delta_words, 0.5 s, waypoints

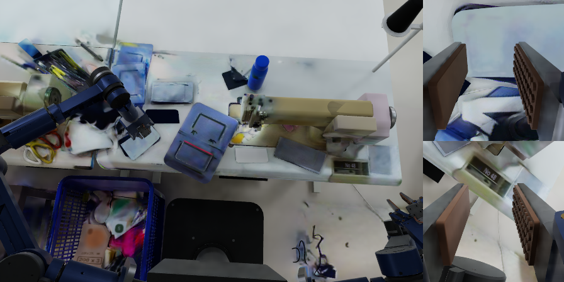R 527 859 57, 3 84 55, 82 -33 46, 30. L -250 1085 326, 0 100 0, -77 0 -64, 31. Camera 1174, 0 97 26, 100 0 0

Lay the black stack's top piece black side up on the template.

R right 0 open 2 L right 28 down 51 away 25 cw 1 open 1
